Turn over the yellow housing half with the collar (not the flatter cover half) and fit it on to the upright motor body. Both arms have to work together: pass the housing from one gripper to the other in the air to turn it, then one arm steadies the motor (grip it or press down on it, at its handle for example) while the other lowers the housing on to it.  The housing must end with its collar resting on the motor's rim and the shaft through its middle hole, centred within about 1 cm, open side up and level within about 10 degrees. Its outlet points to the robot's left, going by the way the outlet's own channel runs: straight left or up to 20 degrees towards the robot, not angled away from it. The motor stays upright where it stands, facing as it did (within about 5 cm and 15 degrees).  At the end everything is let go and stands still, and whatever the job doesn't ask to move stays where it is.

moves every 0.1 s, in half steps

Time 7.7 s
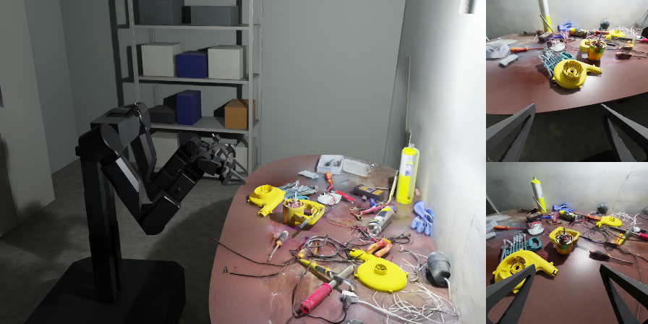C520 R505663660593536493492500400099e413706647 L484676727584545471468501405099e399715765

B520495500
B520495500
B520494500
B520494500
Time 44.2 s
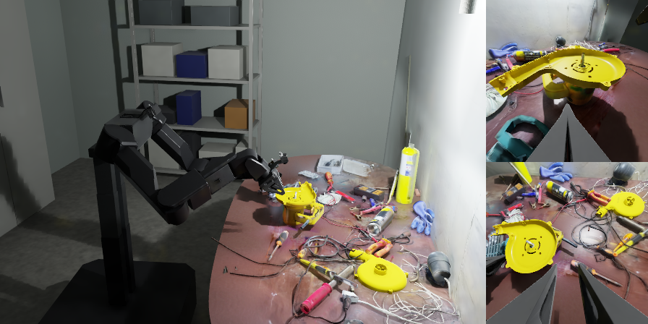C520 R538664630568572509504509401032e442652587 L544690682559528424422498438000e455690764

L514446547497494492500
L514450547499494492500
L518452543497494490500
L519454536495494490500
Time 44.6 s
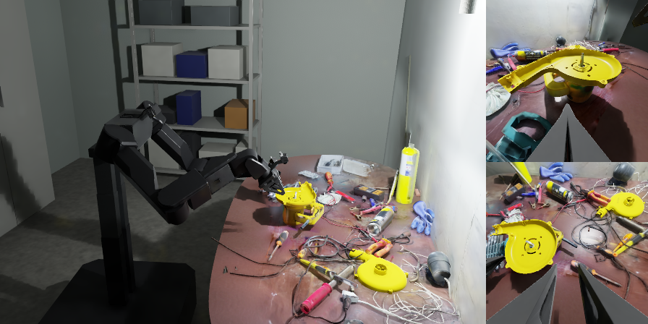C520 R538664630569572509504509400032e442652587 L543689684559529425422498438000e455690766

L521456534497494490500
L521456534497494490500
L521456534497494492500
L521458534497494492500
L518464527499494492500
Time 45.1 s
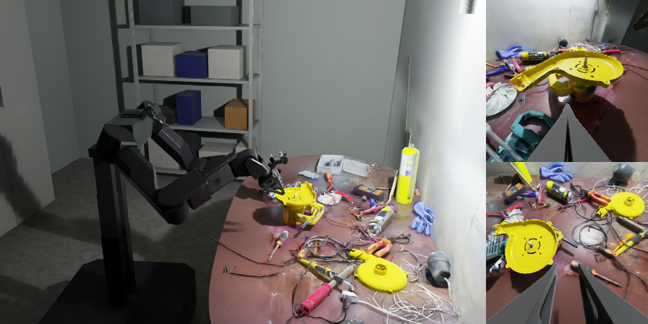C520 R538664630568572509504509400032e442652587 L544687687560527425422498437000e454690767

L509478511
L504480502
L504486502
L504492502
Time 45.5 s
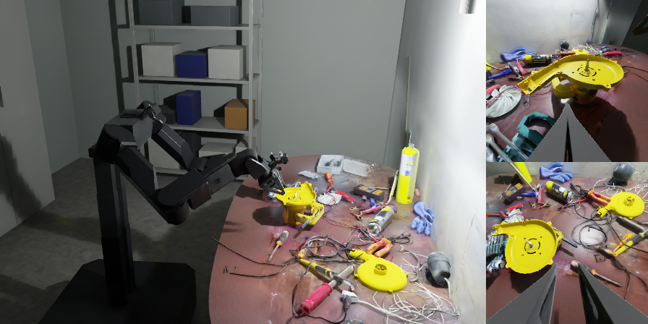C520 R538664630568572509504509400032e442652587 L545684688562526426423500436000e455690768

hold
hold
hold
hold
